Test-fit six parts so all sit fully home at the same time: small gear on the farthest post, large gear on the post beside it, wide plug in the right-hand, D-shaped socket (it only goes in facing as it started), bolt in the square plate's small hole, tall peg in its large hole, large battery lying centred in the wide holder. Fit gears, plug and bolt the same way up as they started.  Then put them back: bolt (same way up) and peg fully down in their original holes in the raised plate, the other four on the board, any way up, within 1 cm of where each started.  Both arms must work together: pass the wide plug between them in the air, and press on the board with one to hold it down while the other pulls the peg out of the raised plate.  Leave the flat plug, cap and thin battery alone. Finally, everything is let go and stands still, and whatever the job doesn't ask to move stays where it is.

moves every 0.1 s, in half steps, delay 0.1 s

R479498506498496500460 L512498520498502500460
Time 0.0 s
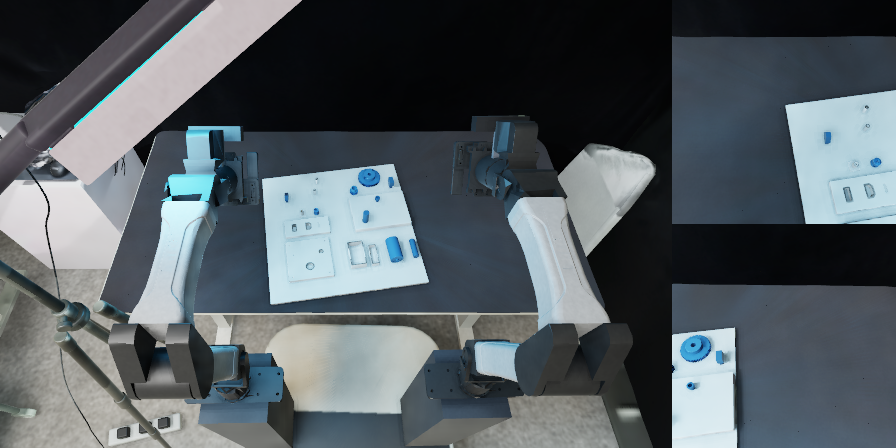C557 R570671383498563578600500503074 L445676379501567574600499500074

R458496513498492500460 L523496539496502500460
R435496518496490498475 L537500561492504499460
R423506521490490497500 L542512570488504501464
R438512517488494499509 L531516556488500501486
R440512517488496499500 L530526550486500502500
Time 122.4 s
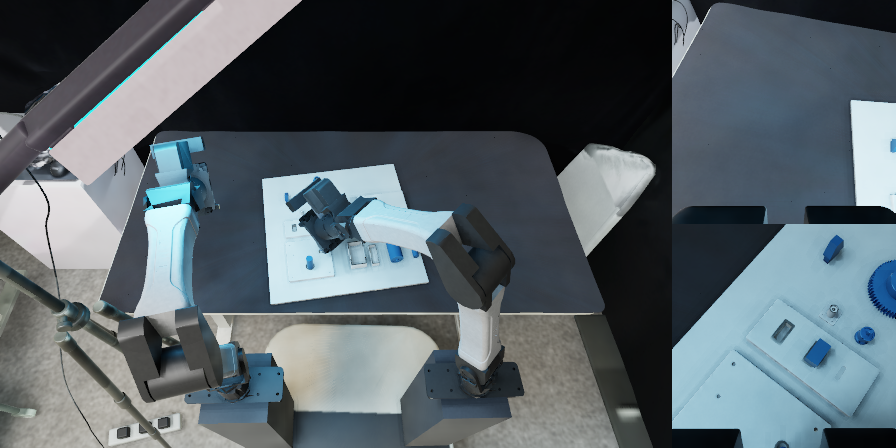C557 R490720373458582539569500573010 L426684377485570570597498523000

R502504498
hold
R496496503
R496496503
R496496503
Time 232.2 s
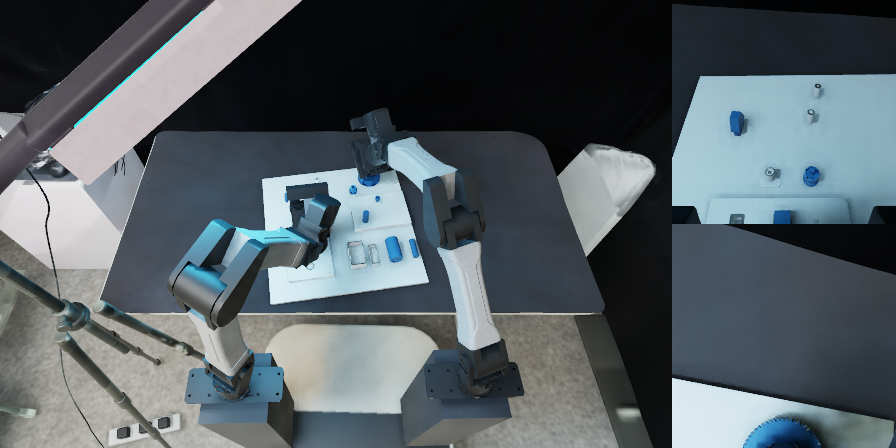C557 R522726435479580557594500534047 L481721391487553584599500515030

R489376511519482510500 L495518505
R488368486518466514500 L497514506
R484362468520454517500 L497510508
R478374445522446519482 L497504508
R470398430522440519482 L497502508
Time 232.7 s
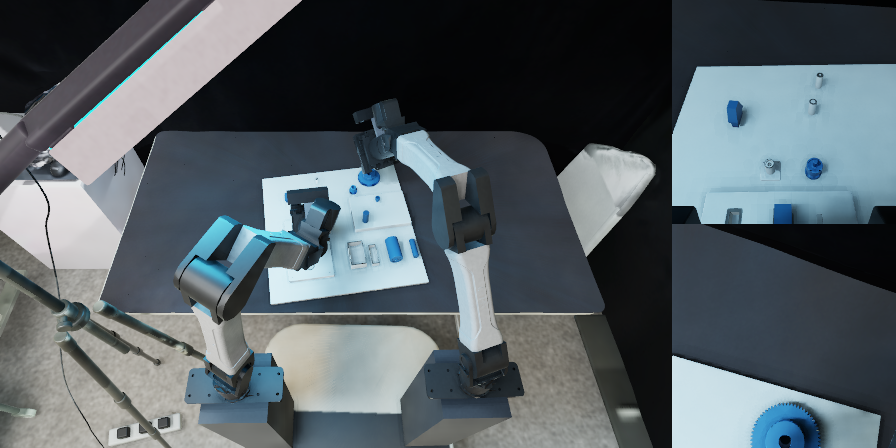C557 R523715431469577556589503545042 L480725390487554583599500515030

R468426418520438517494 L497500508
R468444412518438516508 L497498508
R470450412518438516500 L497498508
R470448414520438517500 L497498508
R470446414522438519500 L497498506
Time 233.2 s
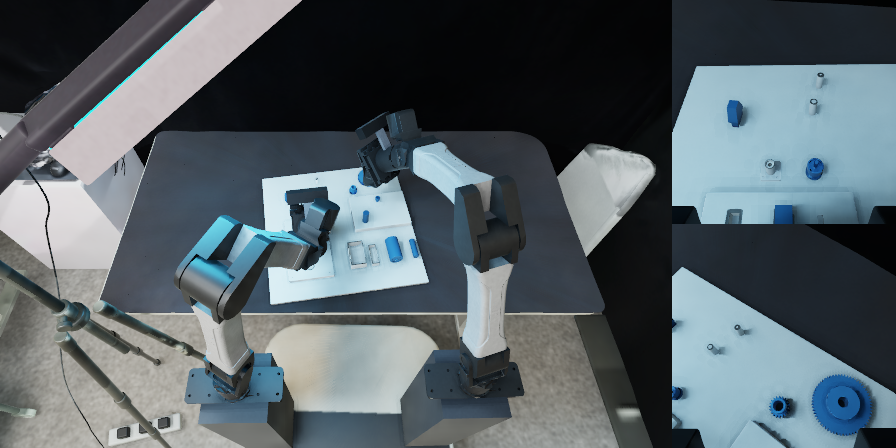C557 R520710415445571544569508572029 L480725391487554584599500515030

R470446414524438519500
R472446418526438521500
R471446420528438521500
R472448434526446519500
R474450447526454517500
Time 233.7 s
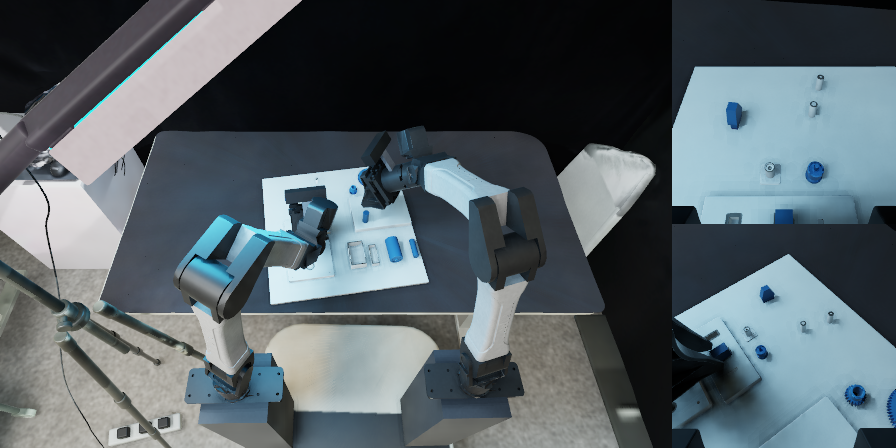C557 R517708398427563526540510591029 L480725391489554584599498515030

R477452455524460515500
R479456455522464515500
R479456455522464515500
R479458455522466515500
R479458455523466513500
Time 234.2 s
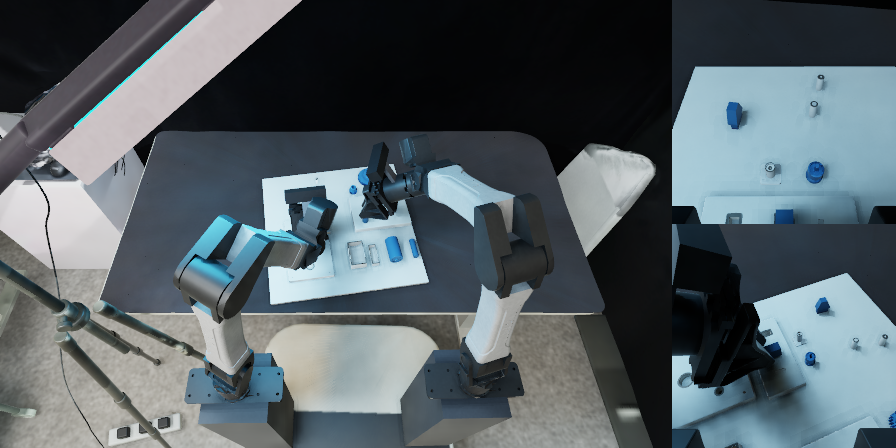C557 R515707389419557513519506598029 L480725391489554584599498515030

R477458455523466513500
R481460457519468512500
R484464462515474512500
R486466466515478510500
R485466470513482510500
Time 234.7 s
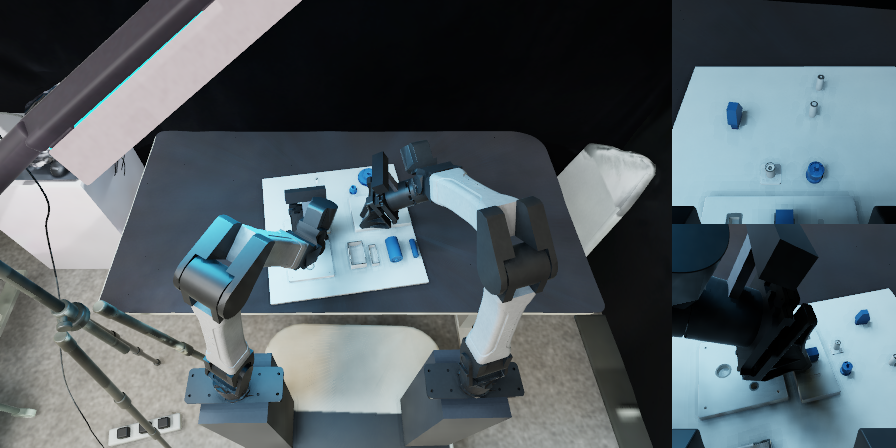C557 R514707382415553502505504600029 L480725391489554584599498515030

R487466472511484509500
R487466474511484507500
R487468474511484507500
R487468476513486508500
R484466482513488508500
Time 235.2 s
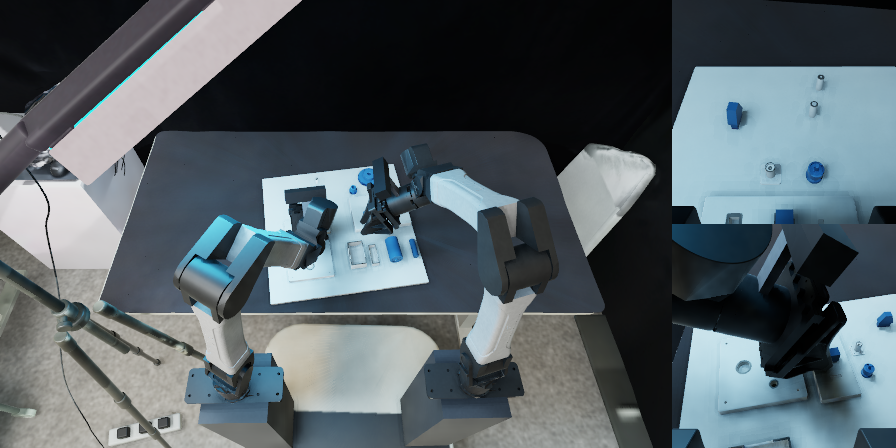C557 R515707378415553496499505600029 L480725391489554584599498515030

R486466484511490507500
R485466488511490507500
R485466490511492507500
R485466492511492507500
R485466492511492507500
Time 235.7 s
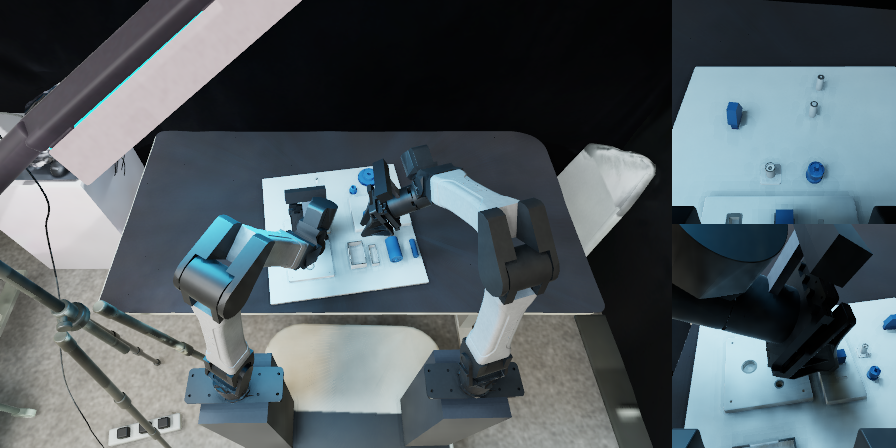C557 R515707377415552495497505600029 L480725391489554584599498515030

R487472492509494507500
R491482495505496505500
R496494498
hold
hold
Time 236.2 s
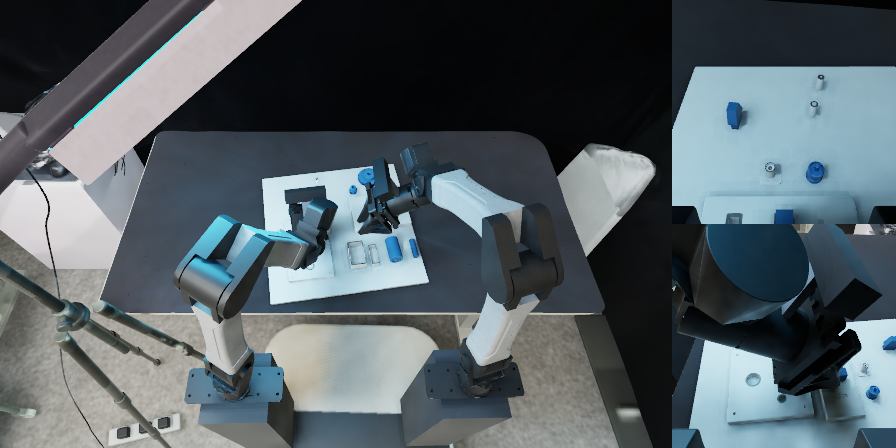C557 R513702376413549494494500600029 L480725391489554584599498515030

hold
L502500500500500500470
L502498500500500500470
L502494500502500498485
L504490500502500498492
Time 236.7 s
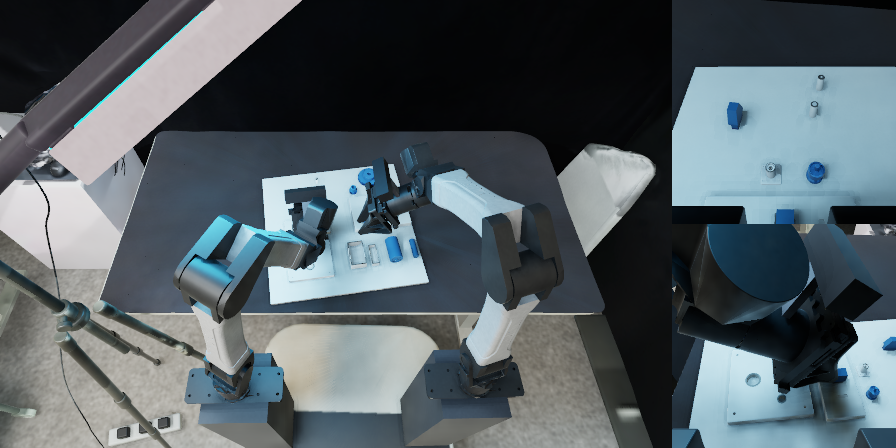C557 R513702376413549494494500600029 L480725391488554584599498515009

L502486500504502498492
L502482500504500497492
L502478498
L504476500506500497492
L502476498506500497492
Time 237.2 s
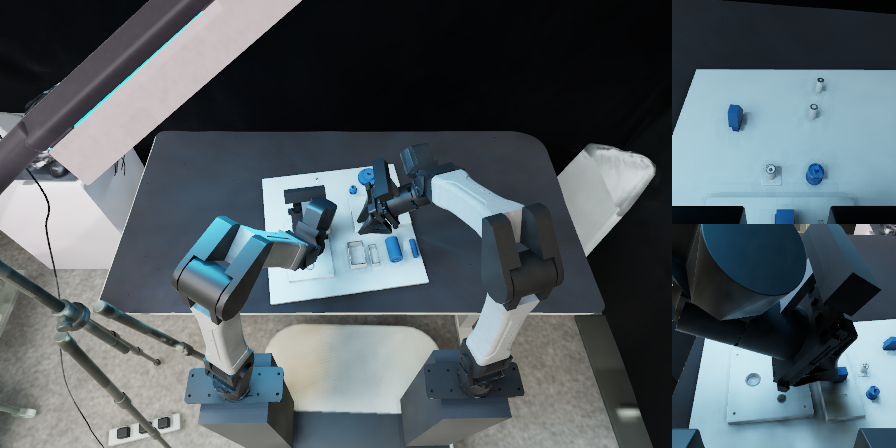C557 R513702376413549494494500600029 L480724391489553584599498515009

L502478498
L505456505509500495492
L510432513513500492492
L505444507507508495492
L502462500500514500492
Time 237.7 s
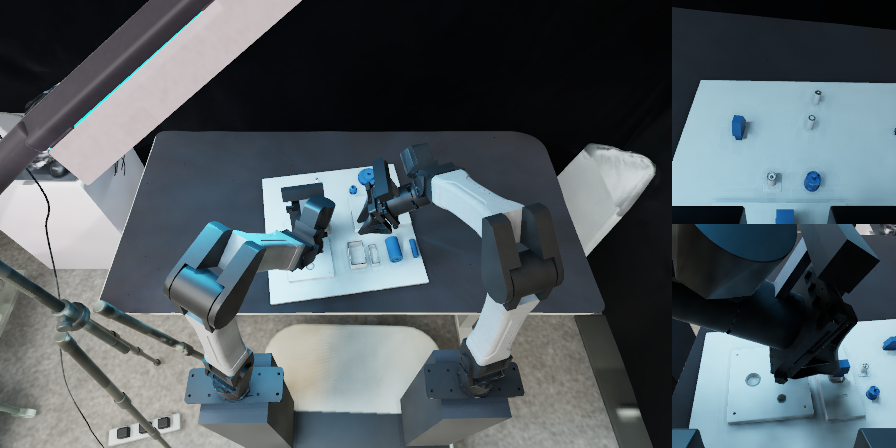C557 R513702376413549494494500600029 L480719391490550586599496514009

L506468501498528502492
L514464500500542502492
L520458498502552500492
L525462493502558502492
L533466490502560502492
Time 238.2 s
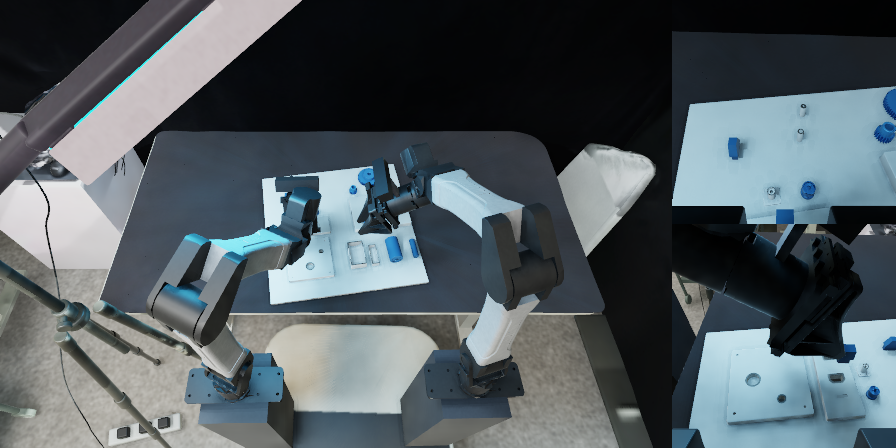C557 R513702376413549494494500600029 L478713392503550586600496498009

L540466487502562502492
L543470481502562502492
L543472479502562502492
L545474479504562500492
L547474479504562500492
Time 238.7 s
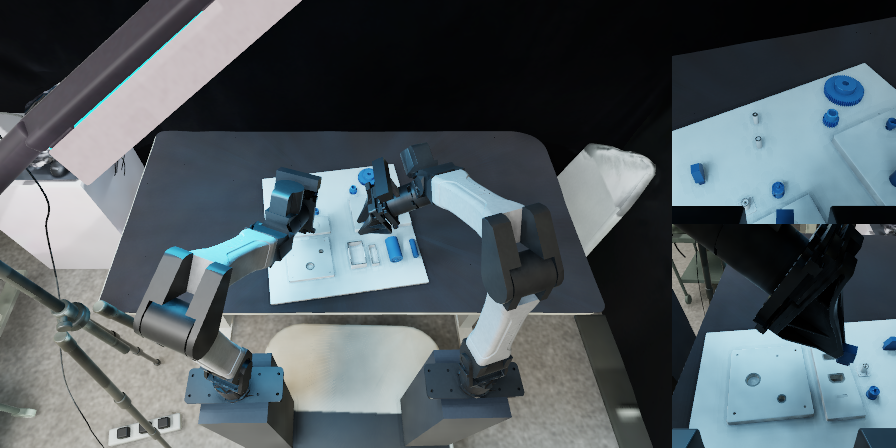C557 R513702376413549494494500600029 L482708390530550581594498466009

L547474477504562500492
L549470480506562501492
L550460486510562499492
L549454492512560497492
L549456494515560496492
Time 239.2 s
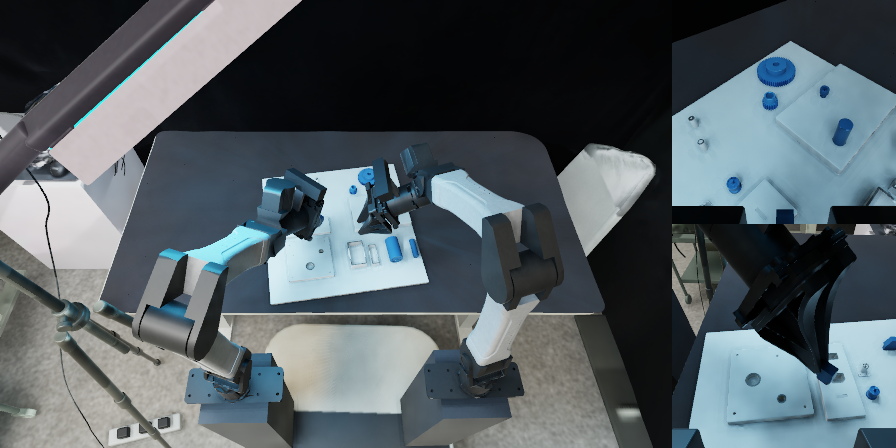C557 R513702376413549494494500600029 L487709385555553565577498436009

L547464494512560497492
L547472492512560499492
L547476494512560499492
L545474495512558497492
L545474497514558498492
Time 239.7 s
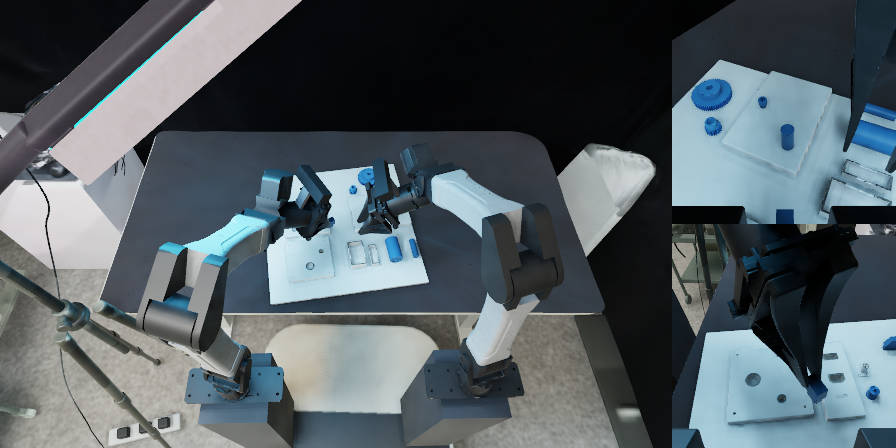C557 R513702376413549494494500600029 L493707382572552546554500416009

L545474497516558498492
L547474498517560496492
L539478493513550495492
L531482492509540495492
L525484491504530497492
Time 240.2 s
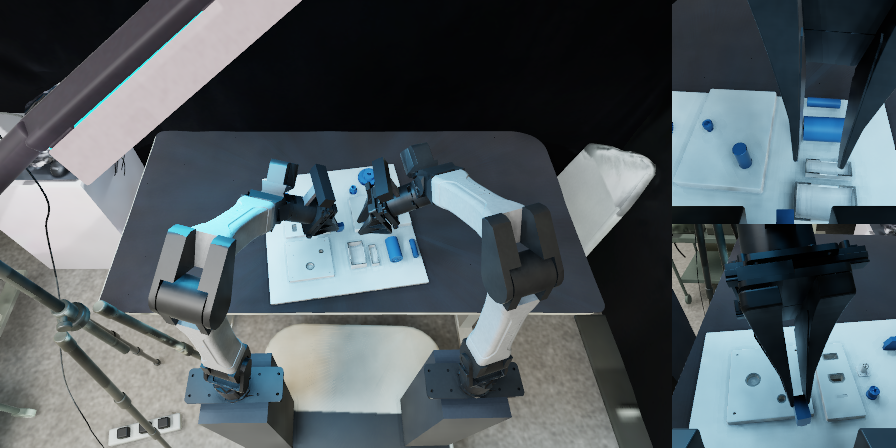C557 R513702376413549494494500600029 L499706379583552520522502403009

L522484499504520497492
L520486500502516496492
L519488496500516498492
L517492492498516498492
L517492492498518498492
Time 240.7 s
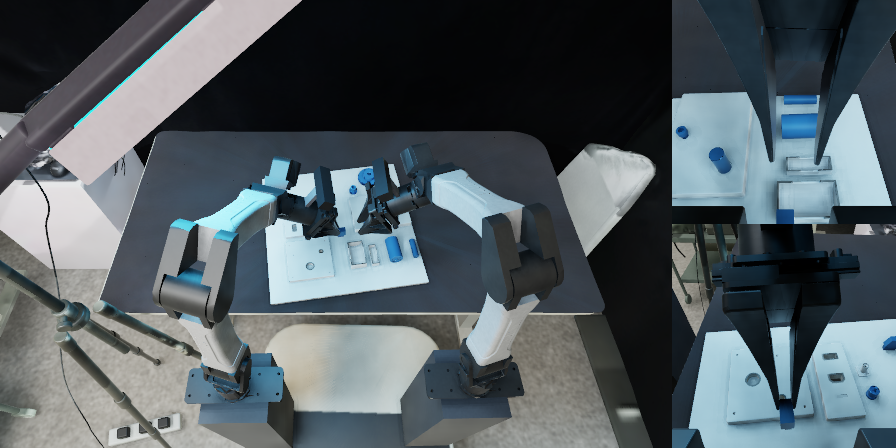C557 R513703376413549494494500600029 L500707376584553511513500401009

L518488498500514496492
L519486506503510494492
L517484508503508494492
L517484508502506496492
L515484506502506496492
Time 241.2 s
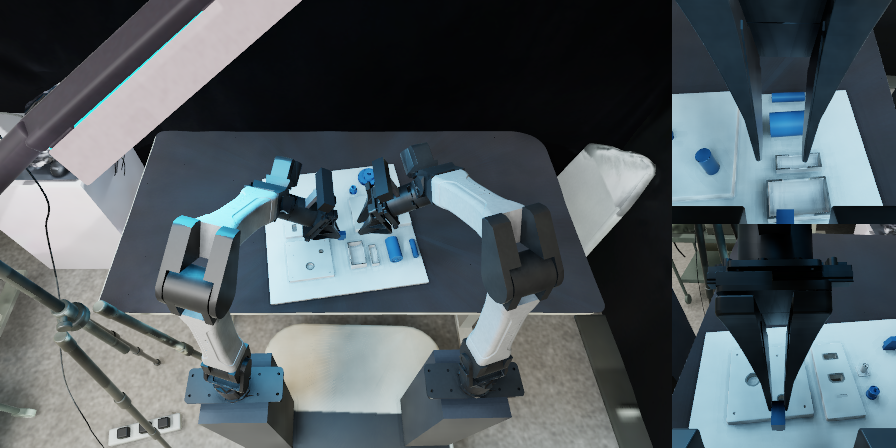C557 R513703376413549494494500600029 L500708375584554506508498400009

L515486506500506496492
L514488504
L510494499
L506498497
L504500498
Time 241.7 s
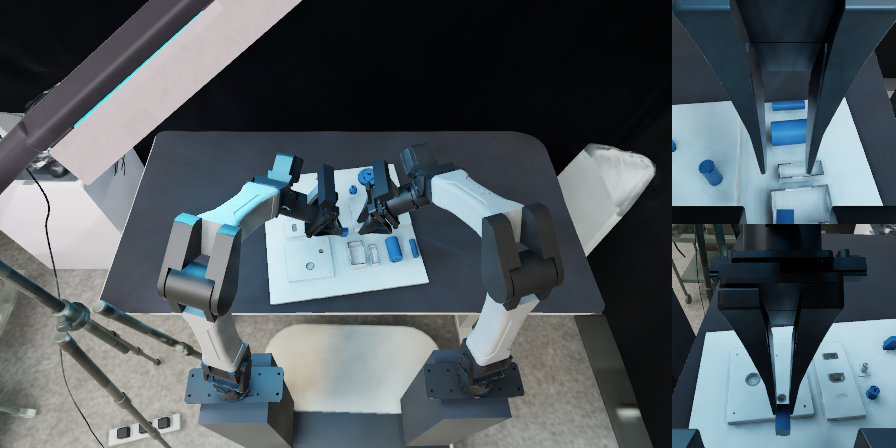C557 R513703376413549494494500600029 L501706376585552504506499400009

hold
hold
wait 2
R488504499
R480508498
R481510494
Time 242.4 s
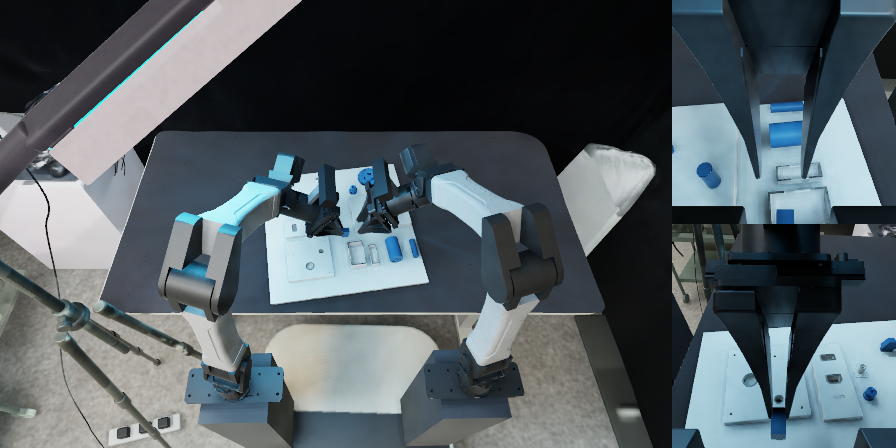C557 R512703376413549495494499600029 L502706376585552504505499400009

R483514490494502497500
R485512494495504495500
R483510494495504495500
R489508495494502497500
R491508495
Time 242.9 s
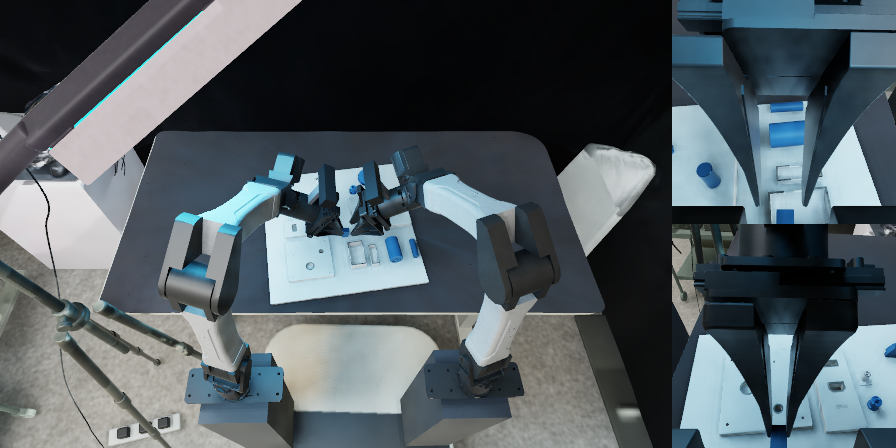C557 R508705376414550495493498600029 L502706376585552504505499400009

R489510495
R489508495
R491506493
R495506495
R495504495
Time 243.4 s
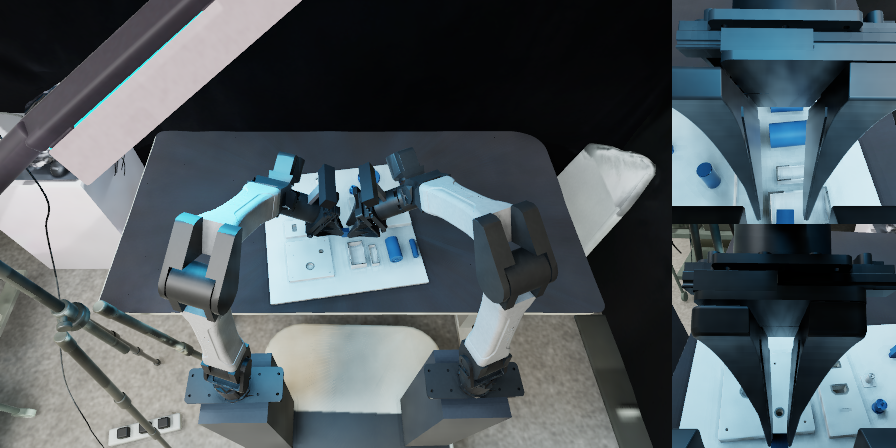C557 R506706376414550495494499600029 L502706376585552504505499400009

R497502496
R497502496
R498500496
R498500496
hold
R500500500500500500471
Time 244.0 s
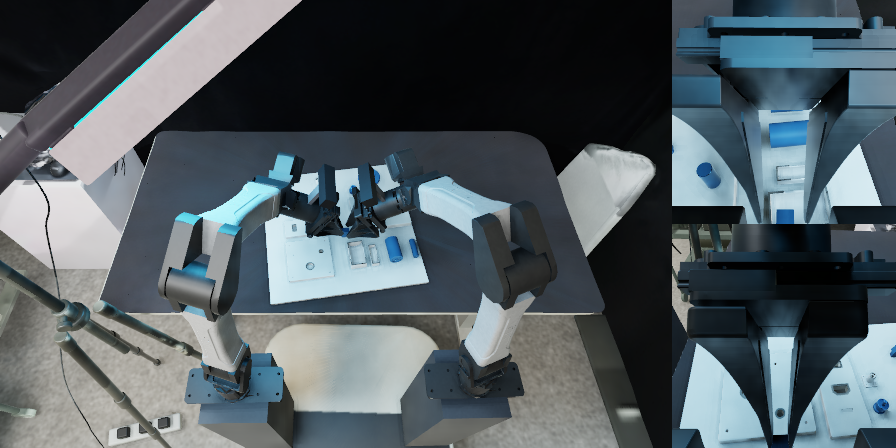C557 R506706376414550495494499600029 L502706376585552504505499400009

R502500502500500500471
R502500502502500500485
R502500504502500500491
R502500504502500500491
R502500504502500500491
R502500504
R502500504
R502500504
R502500504
R502500504
hold
L498500500500500500526
L498500502500500500526
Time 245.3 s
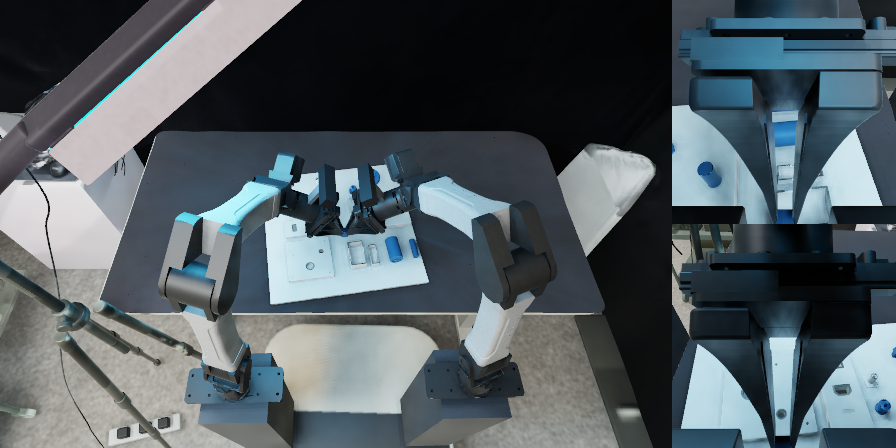C557 R506706375414550495494500600009 L502706376585553504505499400010

L496498503500498500522
L493496505
R500496500 L485488508502496498500
R500496500 L476480513504494498500
R509488507504500502491 L464468518506494499500
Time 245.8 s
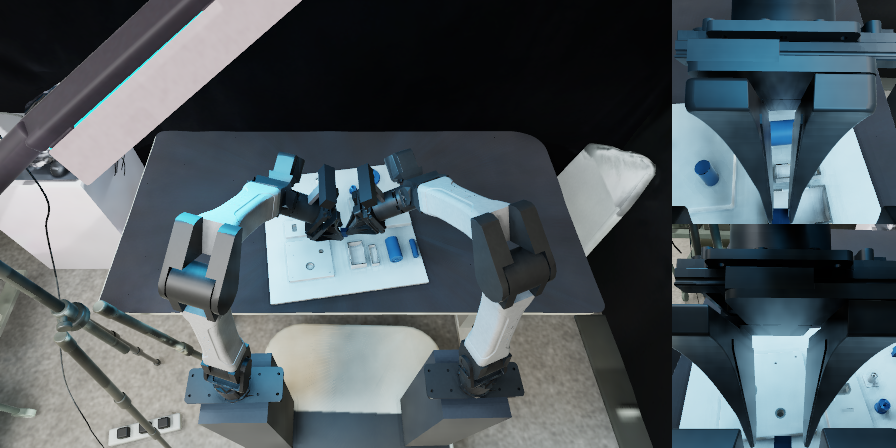C557 R506707376414551495494499600009 L502706375585553503505498400034

R517478512508500503491 L451456524508492497500
R524472519504512502491 L458442513508486499500
R529462528500524502491 L472432495506480499500
R535462546498538502491 L471422492504468500500
R541468557498546502491 L458426497498456504500
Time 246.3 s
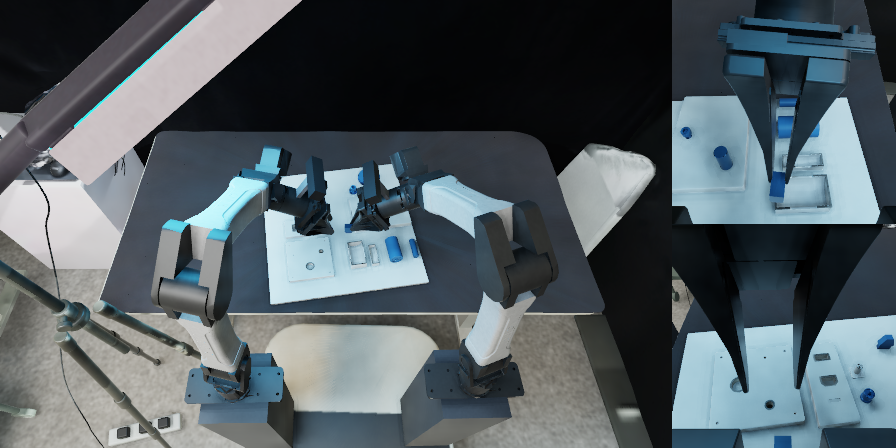C557 R508706378414551498497498600009 L496701376584553507511497401034

R549480562494552501491 L442448499491446505500
R553490561490554501491 L429464502487442507500
R553490561490556503491 L419476502487440507500
R551490563490558503491 L415484500487438507500
R551494563488558503491 L412494497487438507500
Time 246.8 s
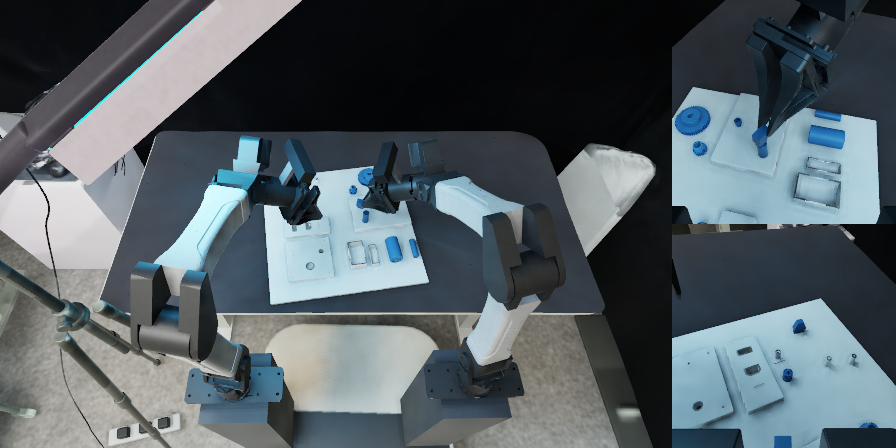C557 R517703394417549529530494595009 L487686377578554532540497408034

R553496563488558503491 L412498497487440507500
R554502567490558503491 L409504499487440505500
R554508571489558505491 L408508497487440505500
R554518573489558505491 L408512495487440505500
R553518577491560505491 L408512495489440505500
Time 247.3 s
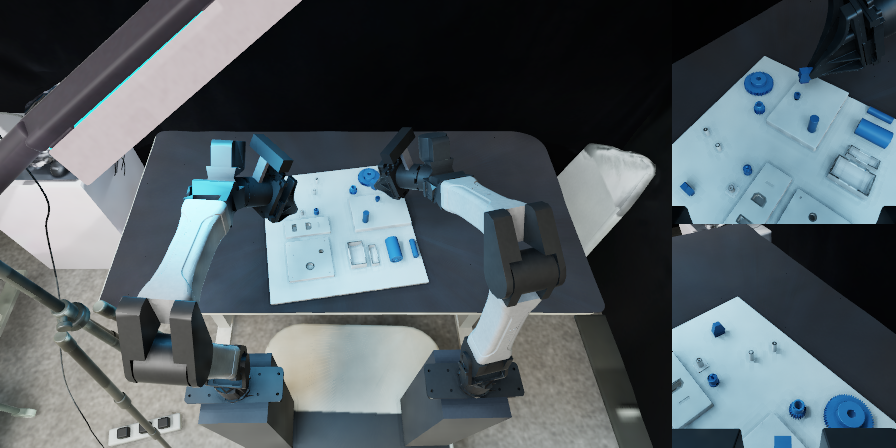C557 R525703408431548554560496580009 L472683378561558553568494427034

R553520577493560505491 L408514493489440505500
R551518579495560505491 L408514493489440505500
R546528572497558506491 L408514493489440505500
R538538567499558506491 L408516491489440505500
R532552550498558504491 L407516489489440505500
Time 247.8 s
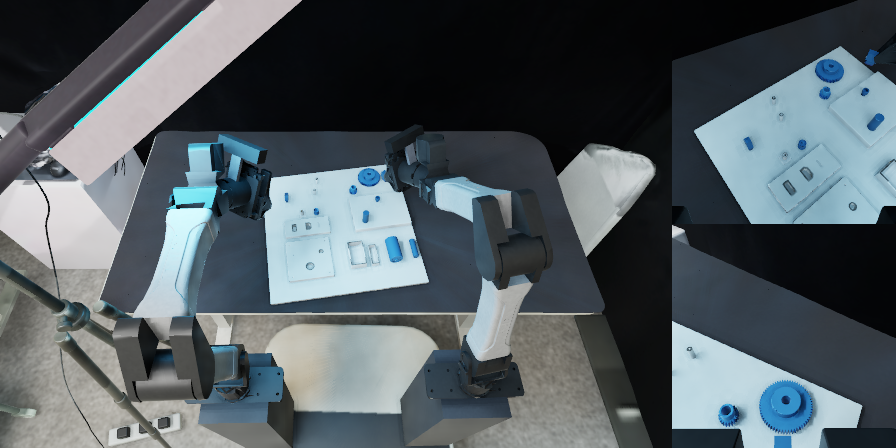C557 R533710420452549573583498556009 L457682379539562568589494454034

R528564538498560504491 L407518489489440505500
R516560520498546504491 L407516489491440505500
R508562503493534505491 L407514487492440503500
R507550493492522503491 L411512487492442503500
R505534493494514503491 L419510488494446503500
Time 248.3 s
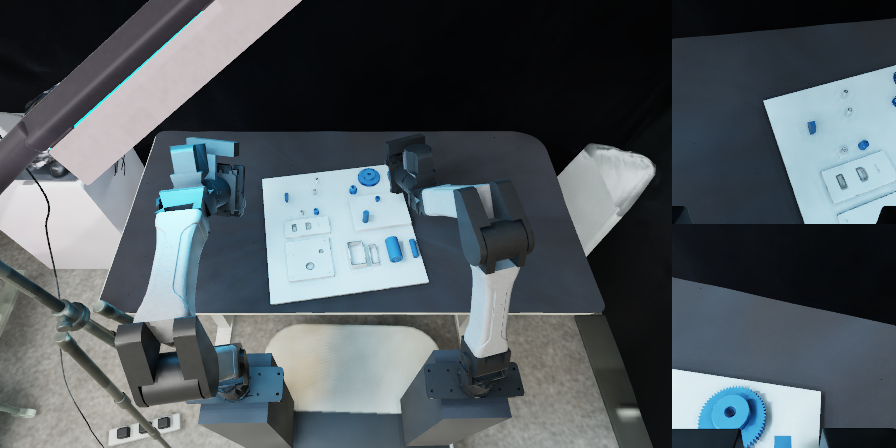C557 R537721427474548584595498530009 L442683379514566574599495486034

R499518494496506503491 L431506490496454503500
R495510493 L449504492496466503500
R493512493 L455504493496472503500
R495514493 L458502495498474502500
R495514493 L456498497500474502500
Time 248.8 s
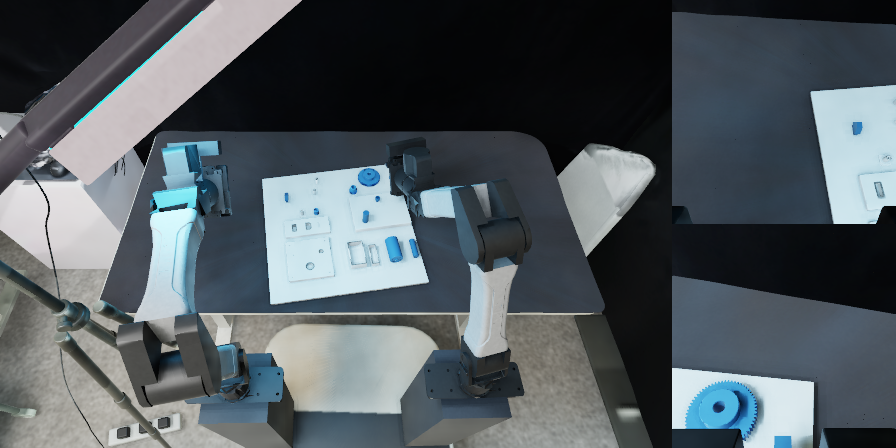C557 R538723427477548585596499526009 L434685378498569572600496506034

R495514493 L458494497500476502500
R495512493 L462494499500478504500
R495512493 L462494499500478504500
R495512493 L468494498500480502500
R495514493 L472494497500484502500
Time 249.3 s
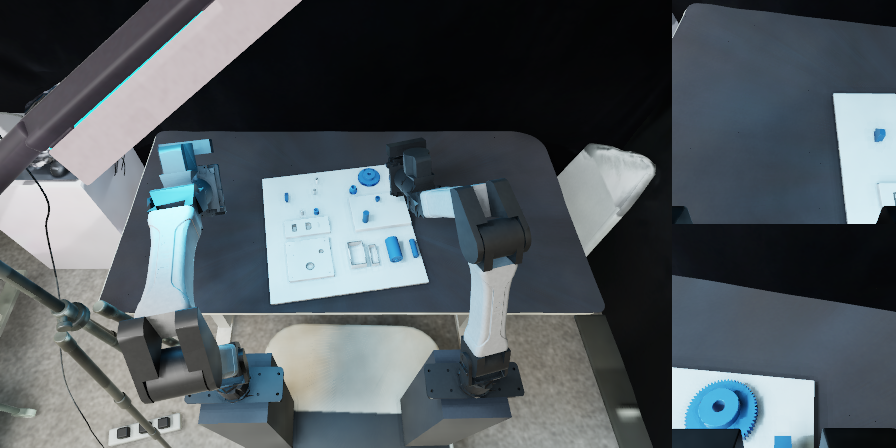C557 R538723427477549584597500526009 L429685378491570571599497516034

R495514493 L478494497502488502500
R497510496 L480494498502490502500
R498506498 L480494498502492502500
L482494498502492502500
L486494498502494502500
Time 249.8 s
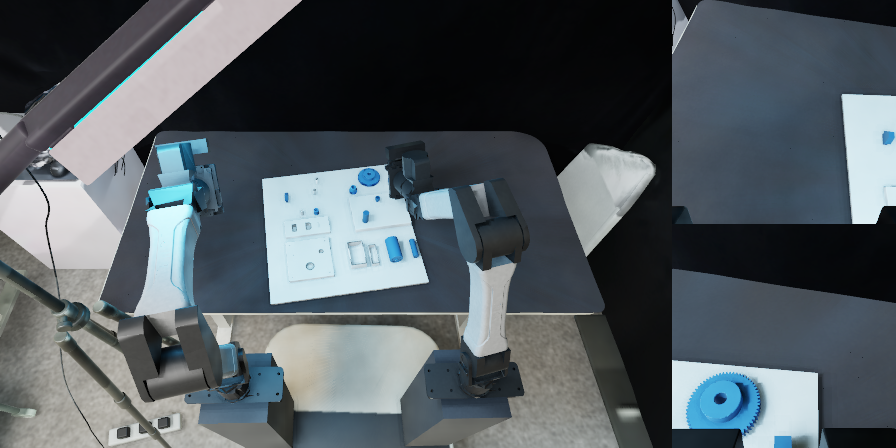C557 R538725426477549584597500526009 L428685377488570570598498519034

L492494499
L496496500
L498496500
L500496500
L500496500
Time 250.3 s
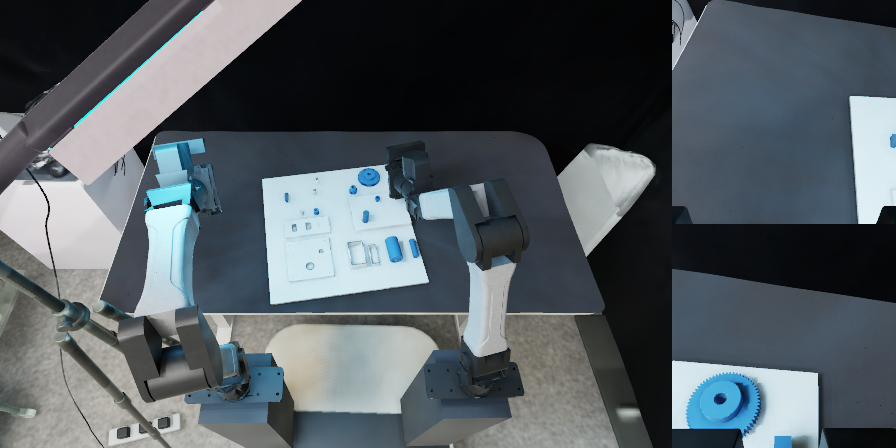C557 R538725427477549584597500526009 L426685377486570570598499522034

L500496500
hold
L500496500
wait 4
R500500500500500500521
R502498502500500500521
R502486504502500500519
R501472506504500500500
R501450510508500503500
R498426514510500503500
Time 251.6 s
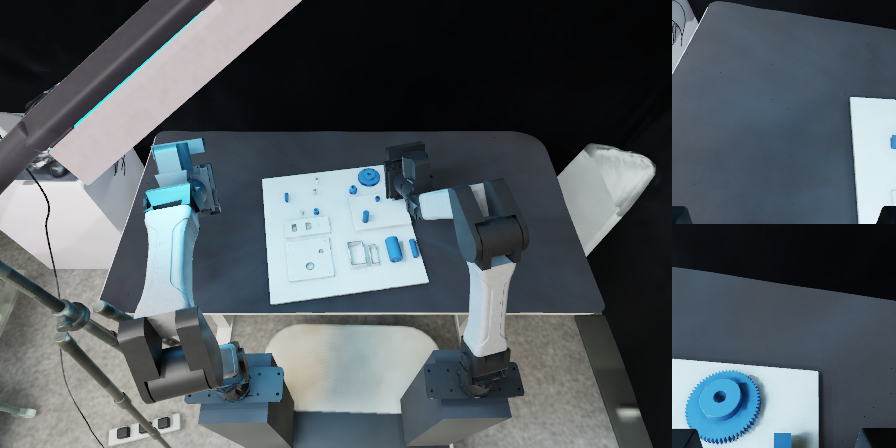C557 R538726426477550583597500526030 L426684377486570570598499522034

R496408516512502503500
R493388523516502504500
R492350533521504507500
R494362536523504507500
R495346538525506507500
